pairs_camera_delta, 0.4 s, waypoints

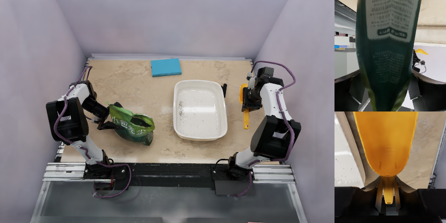R 391 -12 916, 4 22 97, 99 10 -7, 22. L -207 47 863, 73 54 43, 27 -80 54, 74. Camera 929, 0 -49 -87

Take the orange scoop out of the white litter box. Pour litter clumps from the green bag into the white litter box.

R: position x=+44 y=+34 z=+50 rotation rx=+0.5 ry=-2.5 rz=-3.1 grip=-22 | L: position x=-5 y=-3 z=+3 rotation rx=+1.6 ry=+1.3 rz=-1.1 grip=-41
